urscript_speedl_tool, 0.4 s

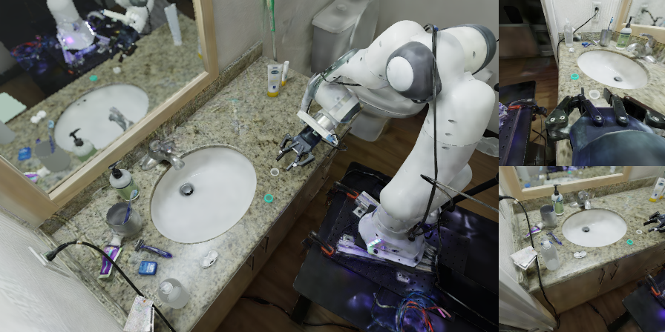R 126 926 597, -70 40 -59, -64 0 77, 51. Camera 974, 0 85 53, 100 0 0

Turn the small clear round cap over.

speedl(in_tool([0.000, 0.000, 0.000, 0.01, 0.00, 0.00]), a=5)
rq_move(106)
